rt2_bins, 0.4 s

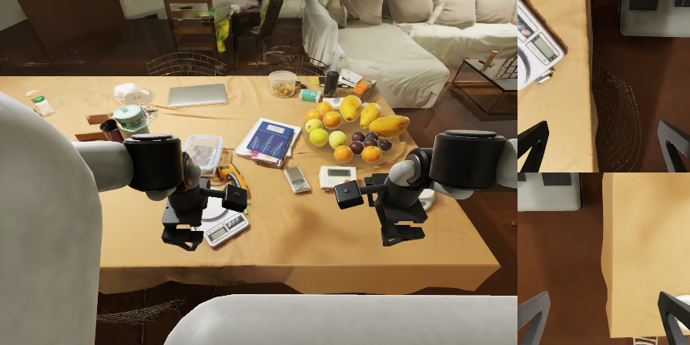R 356 -186 264, 3 -1 -100, 100 0 3, 89. L 348 194 255, -1 2 -100, -100 -3 1, 89. Base. Camera 63 59 704, 70 1 -71, 1 -100 0

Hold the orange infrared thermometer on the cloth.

0 128 128 128 128 128 128 3 128 128 128 128 128 128 1 143 127 128
